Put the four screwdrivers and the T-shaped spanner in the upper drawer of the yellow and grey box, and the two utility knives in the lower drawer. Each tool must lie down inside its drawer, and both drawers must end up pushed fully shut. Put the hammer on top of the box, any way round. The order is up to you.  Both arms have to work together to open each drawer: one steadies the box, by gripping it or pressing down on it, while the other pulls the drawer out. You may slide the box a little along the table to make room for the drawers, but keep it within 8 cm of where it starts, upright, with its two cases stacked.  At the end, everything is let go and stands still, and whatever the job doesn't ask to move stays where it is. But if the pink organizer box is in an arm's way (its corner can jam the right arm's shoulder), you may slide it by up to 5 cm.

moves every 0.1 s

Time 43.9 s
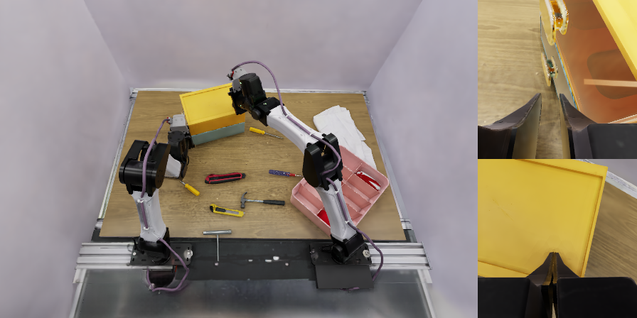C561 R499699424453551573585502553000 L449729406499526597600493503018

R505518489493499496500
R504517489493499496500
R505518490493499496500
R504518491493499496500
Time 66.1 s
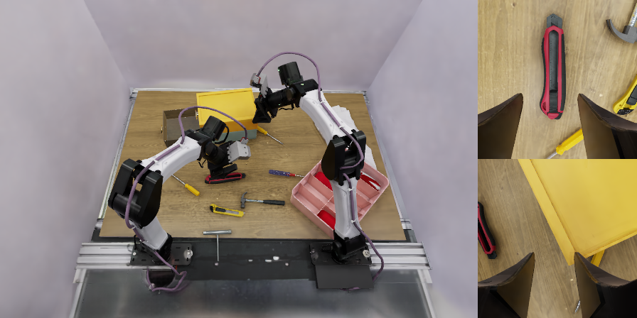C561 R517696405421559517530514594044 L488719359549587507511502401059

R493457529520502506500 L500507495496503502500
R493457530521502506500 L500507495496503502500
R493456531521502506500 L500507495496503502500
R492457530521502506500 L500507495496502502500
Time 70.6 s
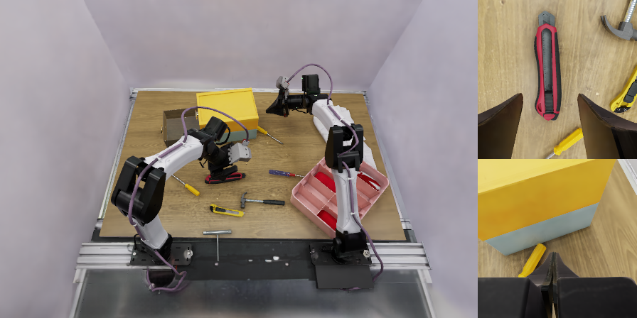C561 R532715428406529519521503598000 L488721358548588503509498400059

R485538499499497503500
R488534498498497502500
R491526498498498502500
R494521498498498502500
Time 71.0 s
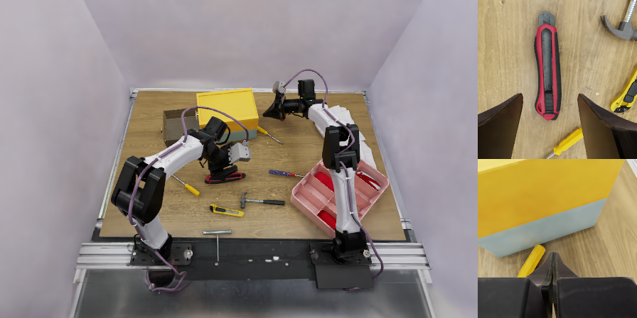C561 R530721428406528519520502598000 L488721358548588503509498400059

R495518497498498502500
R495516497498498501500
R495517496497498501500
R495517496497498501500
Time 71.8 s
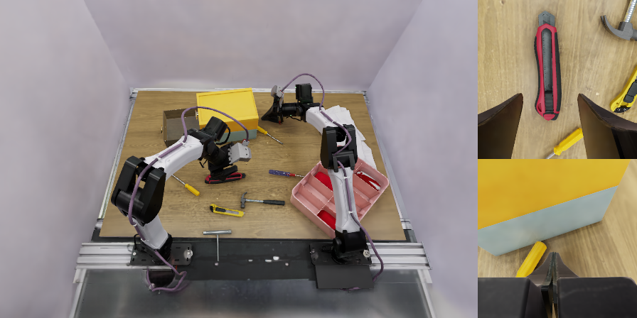C561 R529726427406528517519505598000 L488721358548588503509498400059

R500495499
R500495500
R500496500
R501496500
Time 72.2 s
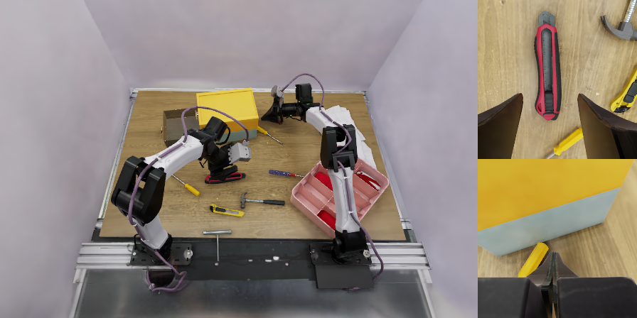C561 R529726427405527516519505598000 L488721358548588503509498400059

R501496501
R501496501
R501496501
R501496501
R501497501
R493495500
R486493500502500500500
R479492500
R474491500
R474493500
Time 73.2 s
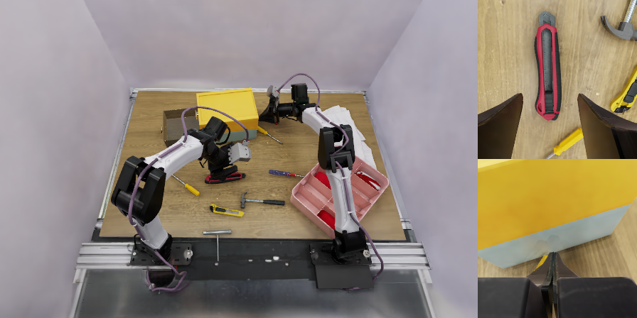C561 R523725426405526514516506599000 L488721358548588503509498400059

R477495502503503499500
R480495504503504499500
R480494504503504499500
R481491503503502499500
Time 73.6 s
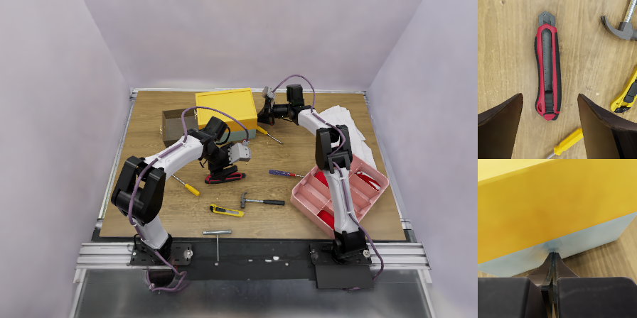C561 R519726426405527516518507598000 L488721358548588503509498400059

R477491501504501499500
R477491500504501500500
R477491501504501500500
R481491501504501500500
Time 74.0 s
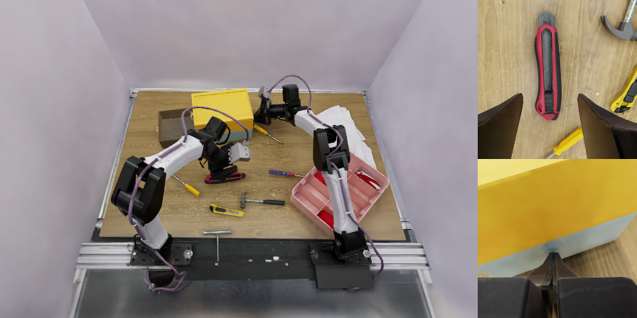C561 R515726425405527516518507598000 L488721358548588503509498400059

R482492500503500500500
R483492500503500499500
R482493500503501499500
R481493501503501499500
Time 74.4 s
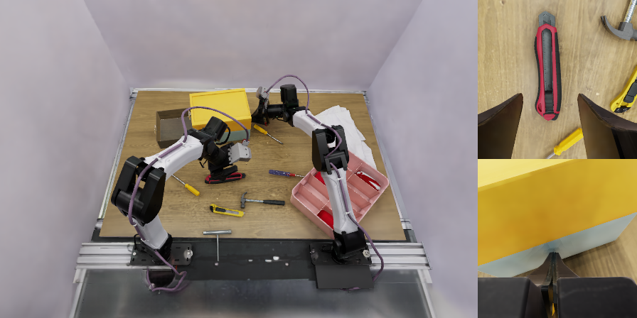C561 R513726425405527516519507598000 L488721358548588503509498400059

R480492500503500500500
R482492501504500500500
R485492501504500500500
R488492503504500500500
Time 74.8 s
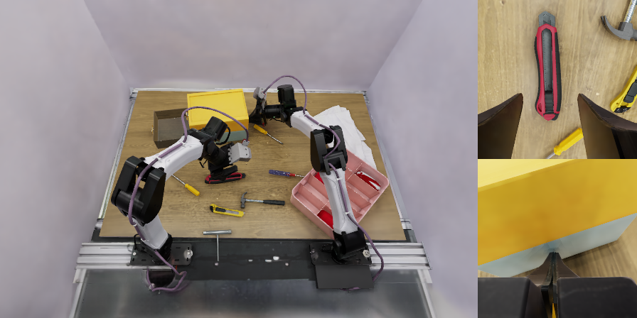C561 R511726424405527516518507598000 L488721358548588503509498400059

R490492503504501500500
R490492503504501500500
R490492503504501500500
R491493503504500500500
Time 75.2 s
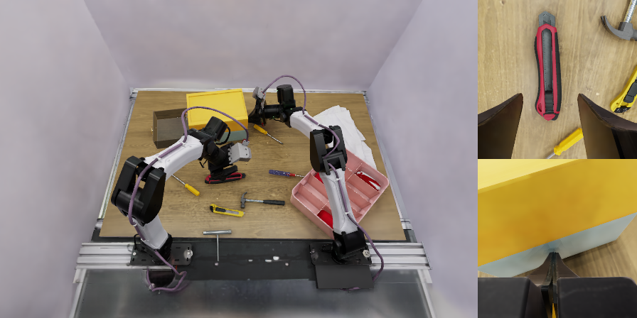C561 R510725425405527517519507598000 L488721358548588503509498400059

R493493502504500500500
R496494502
R499495502
R502495502
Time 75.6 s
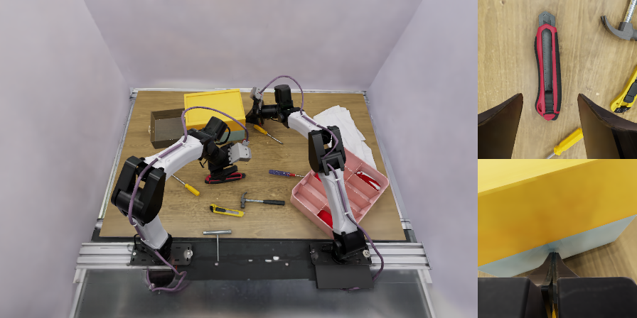C561 R508725424405527517519505598000 L488721358548588503509498400059

R502496502
R502496502
R502496502
R502496502
R502496502
R502496502
R502496502
R502496502
R502496502
R502496502
R502496502
R502497501
hold
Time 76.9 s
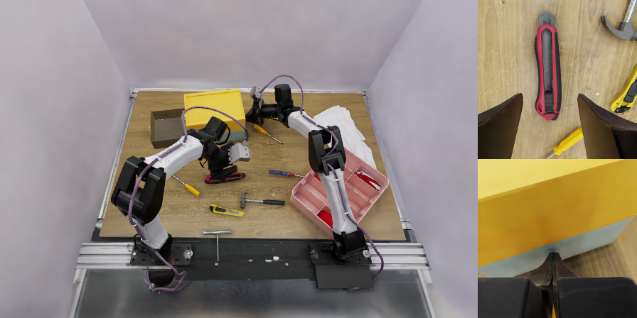C561 R508724425405527517519504598000 L488721358548588503509498400059

hold
hold
R503499499499500500516
R506498499499500500516
R514496500499500500515 L500504500
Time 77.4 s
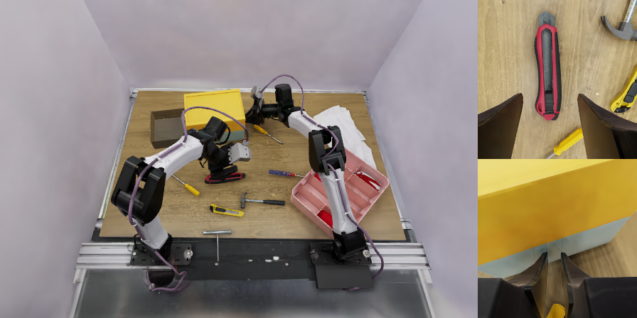C561 R508724425405527517519503598015 L488721358548588503509498400059

R519493499 L500508501
R526494496496504495500 L500520502
R532496494493509490500 L498531502500500500500
R533502488488516483500 L497541499
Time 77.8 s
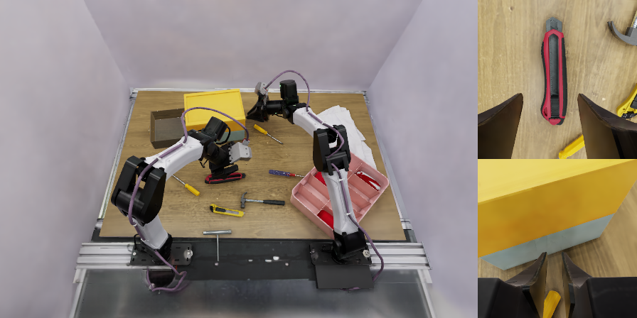C561 R514718426406529521522502598016 L489722359550587506509502400059

R532511483484522477500 L496548497498500501500
R532521480480526472500 L496545498
R534529479478529469500 L497539499
R533535476476530468500 L497531500
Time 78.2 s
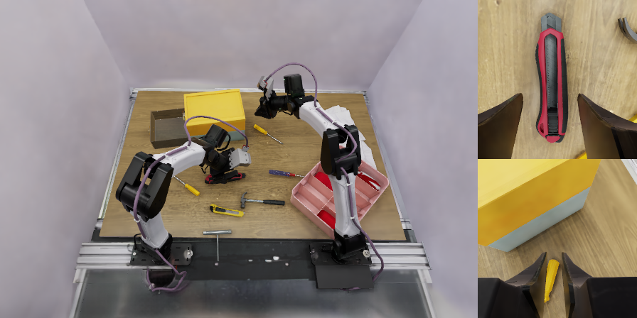C561 R522713425421549537543502590016 L489731359550587506509502400059

R532538472475531468500 L496527499
R529538473477527473500 L495524496497500502500
R529533477480523477500 L494522494497500503500
R524525484486516484500 L493520493496500503500
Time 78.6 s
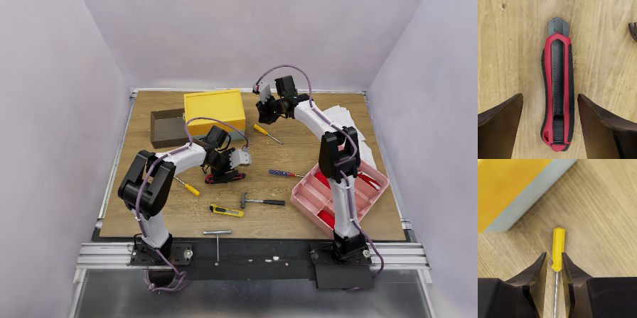C561 R527719419443571542561502579016 L490733361551586508509504400059

R519517490490511489500 L493520492496500503500
R512511494494507493500 L492520491495500503500
R508509495495505496500 L492520490495500503500
R506509496496504497500 L492518491495500503500
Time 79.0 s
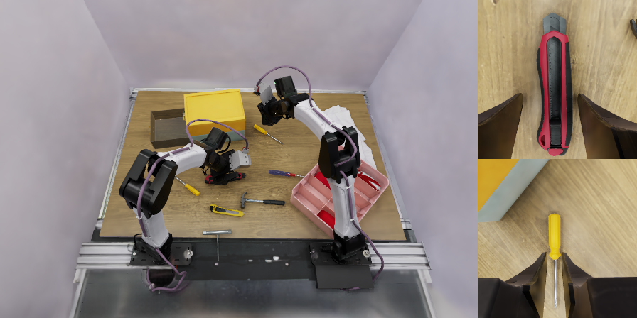C561 R530720418449575542565502576016 L489736359550587506509501400059

R505509495496504497500 L495510495497500502500
R504508496497503497500 L498503499
R502507497497502498500 L498503499
R500506497 L498503499
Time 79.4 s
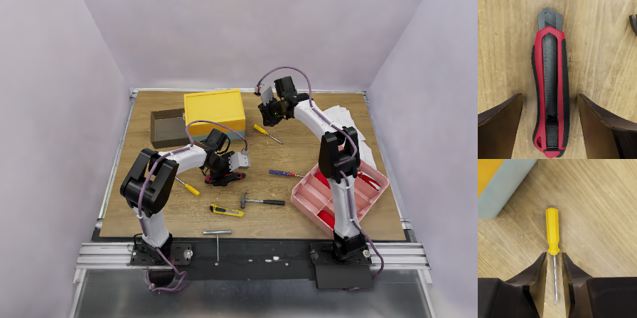C561 R531721418452577542568502574016 L488737359550587505509500400058

R499505498 L498503499
R498503500 L498503499
R498503500 L498503499
R499503501 L498503499
R500503501 L498503499
R500503501 L498503499
R500503501 L498503499
R500503501 L498503499
R500503501 L498503499
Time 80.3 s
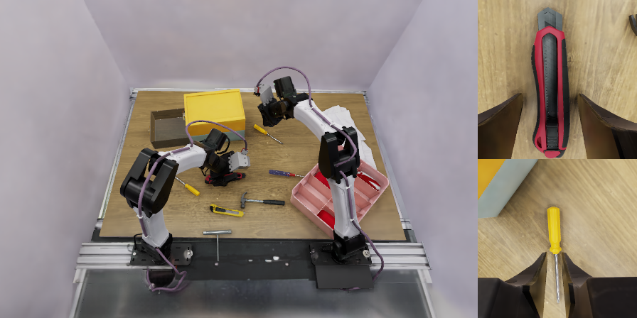C561 R531721417453578542568502574016 L488737359550587505509500400058

R500504500 L498503499
R500505500 L498503499
R500505500 L498503499
R500505500 L498503499
R500505500500499500527 L498503499500500501460
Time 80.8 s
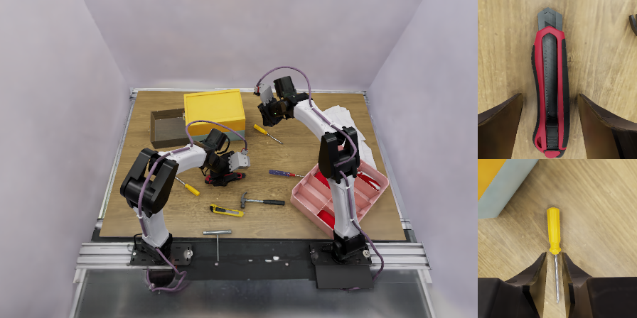C561 R531721417453578542568502574019 L488737359550587504509500400054

R500504500500499500527 L498503499500500501460
R500503500500499500521 L498503500501500502460
R500503500 L497503501501500502466
R500502500 L497503501501500502466
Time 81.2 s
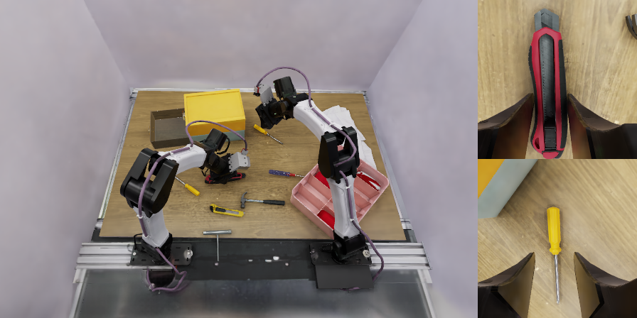C561 R531722417453578541568502574043 L489737359550586504508499400035

L497503501501500502466
L497503501
L497497501
L497491500
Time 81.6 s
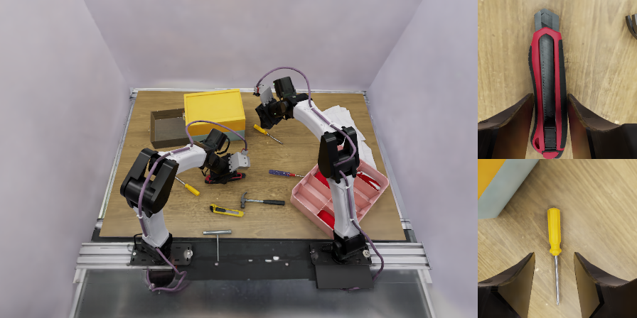C561 R531722418452577541567502574043 L489737359550586504508499400035

L496473500500497502490
L496456500500495502490
R500501498 L494434501499490501490
L496414504500486498490
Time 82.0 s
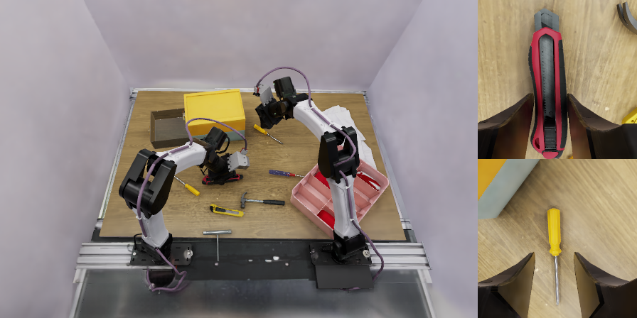C561 R531722418452577541567502574043 L486732357546589501511495401035

L483409510502482495490
R501501499 L466416509501479495490
R501502498 L446437506498479496490
R501501498 L437453504496480496490
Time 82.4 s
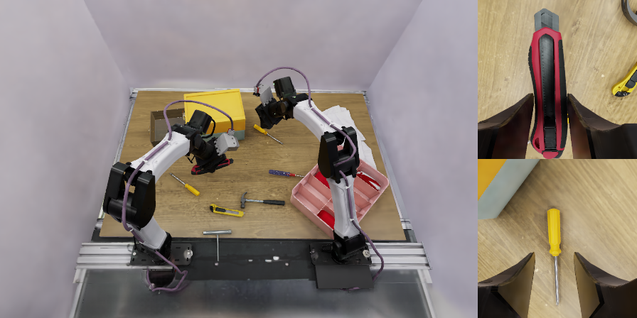C561 R531722417452577541567502574043 L475715360546588510530495405035

R500501498 L438459509498483495490
L443459514500486494490
R500497500 L450455525502488493490
R500498501 L455454532503488492490
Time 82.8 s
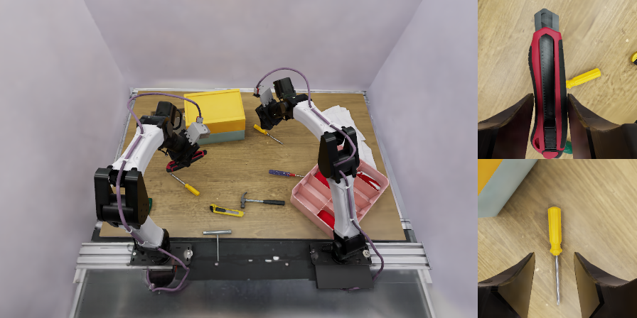C561 R531723417452578541567502574043 L453709365543589516549492413035

R500501501 L458458538502489492490
R500505501 L459465538500489492490
R499516501 L460466538499488493490
R498527500500499500500 L461465539499488493490
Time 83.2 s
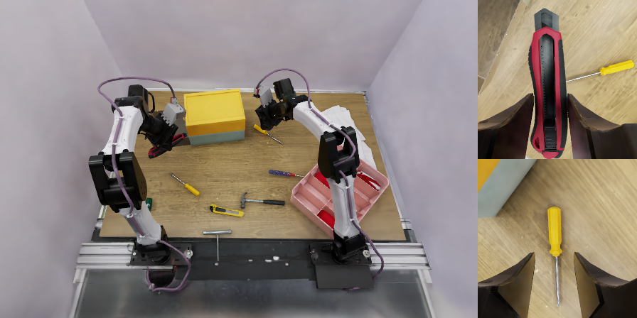C561 R531724417452578541567502574043 L435704378542588521562489422035

R498533501 L467467544499485493490
R497534503 L472471548499482492490
R496532504 L489483552498481492490
R496528503 L503492554498480491490
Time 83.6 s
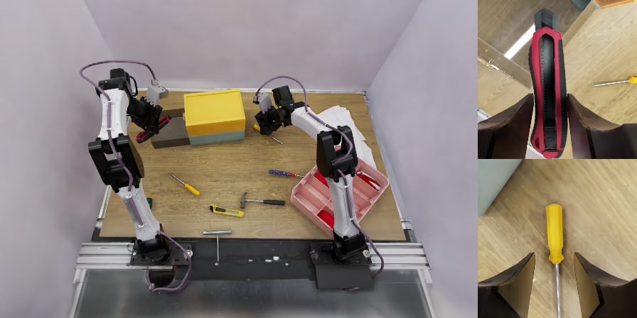C561 R531733417452578540567503574043 L423703395540588526573487433035

R497521503 L522500552498480491490
R496516503 L533505550498480492490
R496512503 L537500540500484494490
R497511502 L534492534503487496490
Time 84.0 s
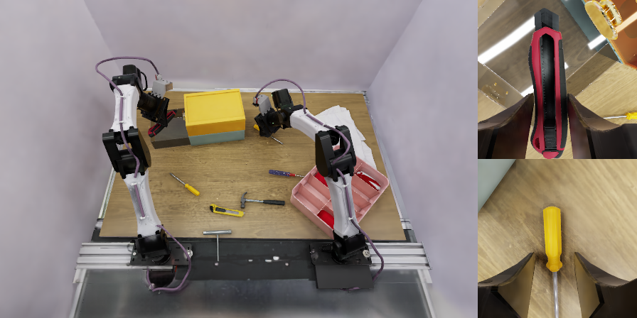C561 R531736418452577541567502574043 L429712408541588526581478446035

R497511500 L522482522505490497490
R498510498 L510474516506492498490
R498510498 L505471513507494499490
R498509498 L505472511507496499490
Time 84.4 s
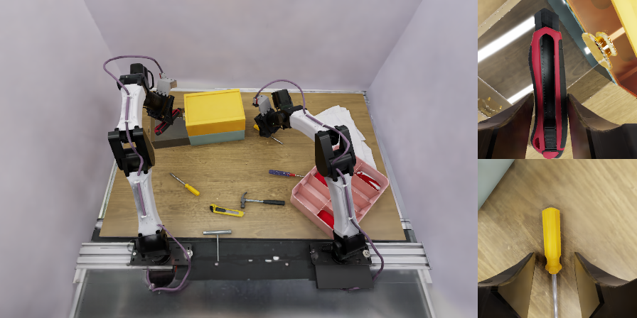C561 R531737418452577542567502574043 L432713411540587528583477450035

R498508498 L505475507506497499490
R498505498 L505476507506497499490
R498505498 L504477507506498499490
R499505497 L503478506506499499490
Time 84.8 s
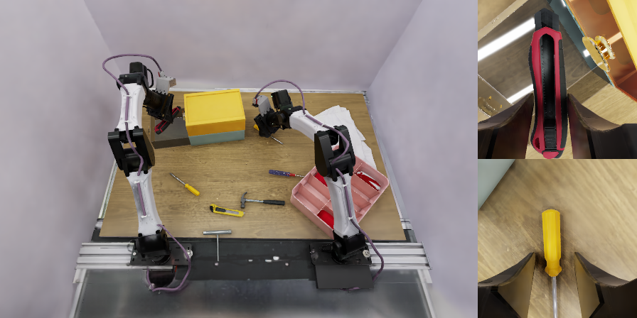C561 R530737418452577542567501575043 L432711412540587530585478452035

R499505497 L503481504505500500490
R500505497 L503486501503500500490
R500505497 L503489500
R500505497 L503489500
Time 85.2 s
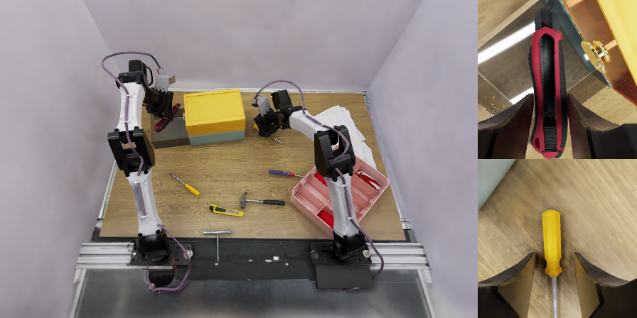C561 R530737418451577542566501575043 L433709413540586532585478452035

R500505497 L502491499
R500505497 L501494499
R500504497 L500498498
R500504497 L500502498
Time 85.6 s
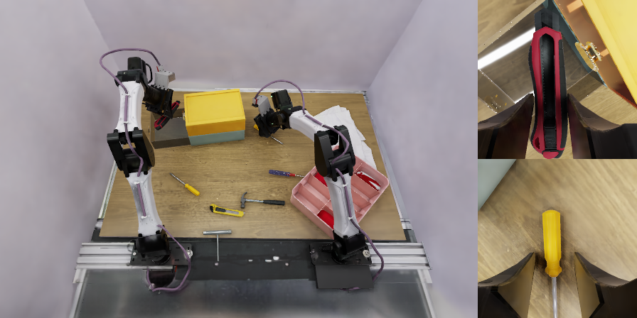C561 R530737418451577542566501575043 L433706414539585534585480451035

R500504497 L500505498
R500504497 L500505498
R500504497 L500505498
R500504497 L500505499
R500504497 L500505499
R500504497 L500505499
R500504497 L500504500
R500504497 L500504500
R500504497498499500460 L500504500
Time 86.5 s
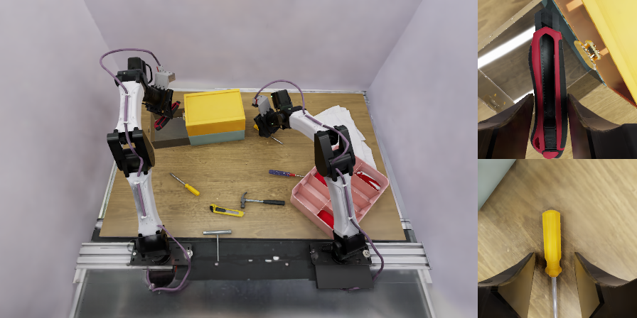C561 R530737418451577542566501575038 L433706413540586534585480452035

R500504497498499500460 L500504500
R501504497498499500468 L500504500
R502504496498500499484 L500504500
R501504496498500499484 L500504500
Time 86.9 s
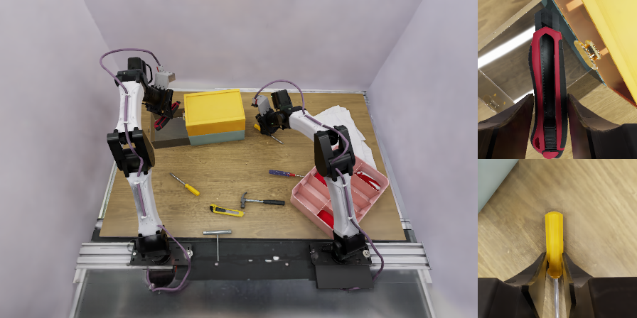C561 R530737418451576542566501575017 L433706413540586533585480452035

R502504496498500499484 L500504500
R502504496 L500505500
R502504496 L500506500
R501499496 L500511500
R502493496 L500516501
R501476496498496499490 L499521501
R501458496498491499490 L499520503
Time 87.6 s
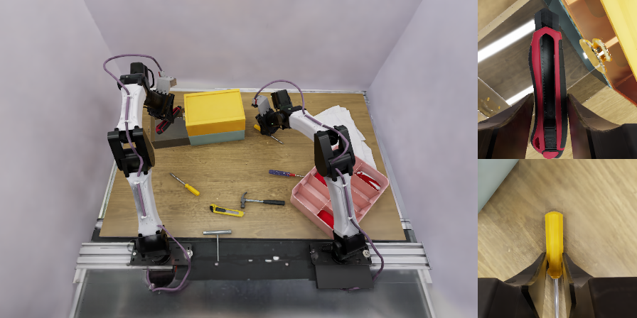C561 R530737417451578540565502576017 L433713412540587530585477453035

R501438495498483499490 L499519505504500500490
R500417498502475501490 L499515507506500500490
R498415485505469502490 L499511509507500500490
R496424466505465503490 L498507509508500501490
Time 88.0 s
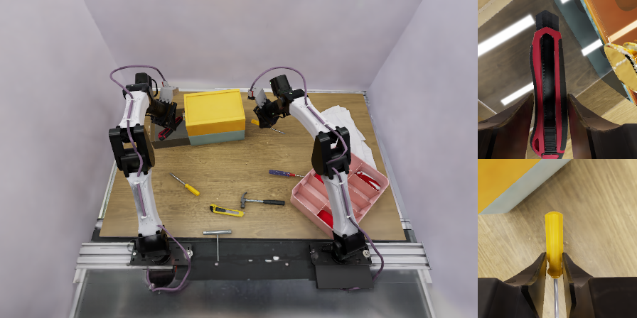C561 R526723415444579526546504589017 L433724411540587528585476453035

R494453443502465501490 L499506509508500501490
R490463433503466502490 L499510507506500500490
R477462437507466504490 L500512504504500500490
R462458446511465507490 L502511502503500500490
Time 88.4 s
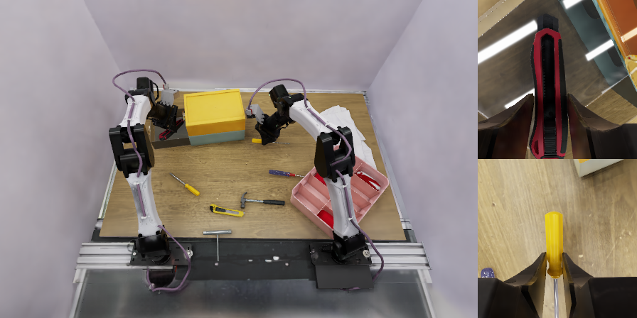C561 R525727394442582499517514598017 L433729412540586531585478452035

R448458459514464509490 L503509502503500500490
R444466461512465509490 L504508502503500500490
R447472461510468508490 L505505502
R450477463508470508490 L505504501
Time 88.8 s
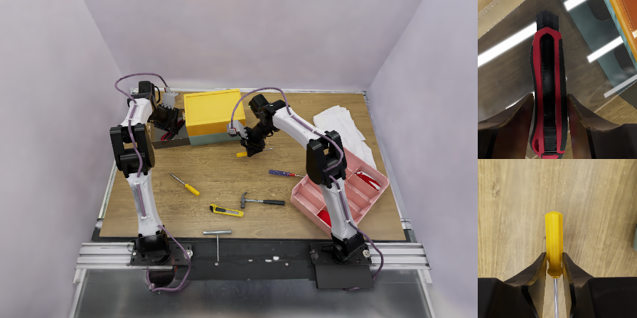C561 R508726378442580481481509598017 L434733413540586532585479451035

R460479474507476507490 L504501500
R469481483506481507490 L503500499
R483479496505489507490 L503499499
R492474504505495507490 L502498499
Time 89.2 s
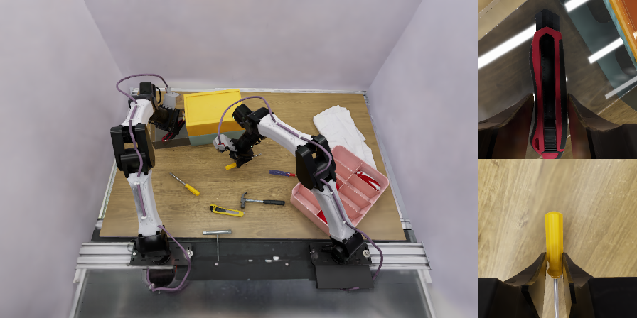C561 R499729369446579470462509592017 L434733413540586533585479451035

R497470510505499507490 L502498499
R497469512506500507490 L502498498
R497469512506500506490 L502498499
R497470512505501506490 L502498499
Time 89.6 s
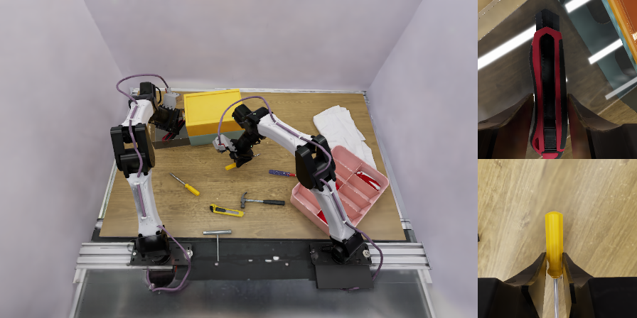C561 R498728369446578470460507592017 L434733413540585533585479451035

R498472511505501506490 L502498499
R500479508504501505490 L501498498
R502485504502501503490 L500498498
R501486502 L499498498
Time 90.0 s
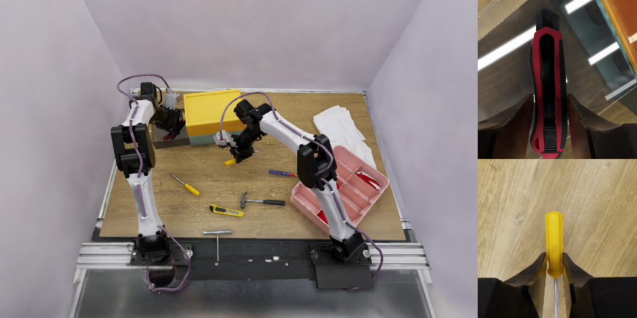C561 R498725372443577472461505592017 L435733413540585534585479451035

R499487499 L499498498
R498489499 L499498498
R499493499 L499498498
L499498498
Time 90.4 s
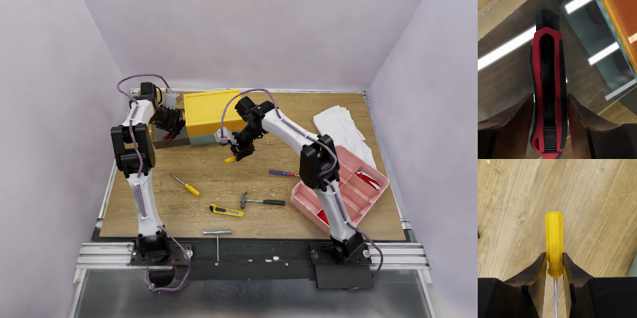C561 R498720372441576474461502592017 L435733413540585534585479451035

R499505498 L499498499
R500507498 L499498499
R500507498
R501507499
R501507499
R501506499
R501506499
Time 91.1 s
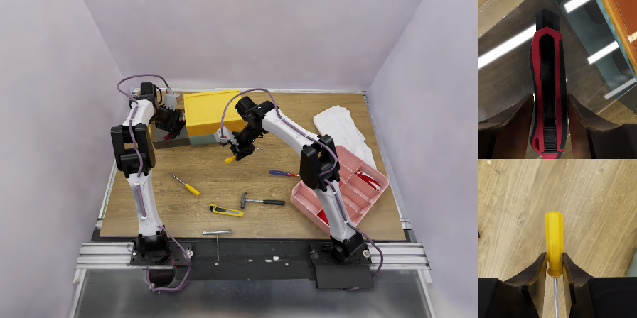C561 R498720372441576474461502592017 L435733413540585533585479451035

R500506499
R500505500 L499499501
R500505500 L499499502
R501505500 L499499502
R501505500 L499499502501500500514
R500504500 L499499502501500500511
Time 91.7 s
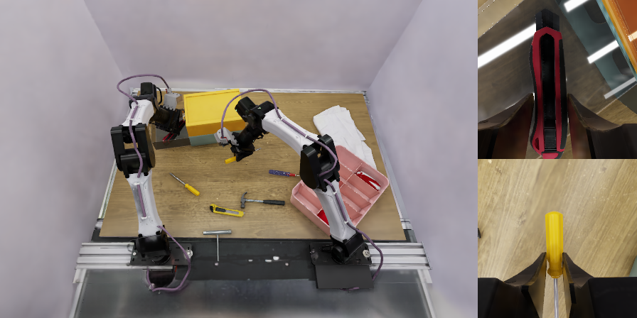C561 R499720371441576473461503592017 L435733412540586532585479452040

R500503501 L499499502501500500511
R499503501 L499500503
R500503502 L499500504
R500502501 L499500504
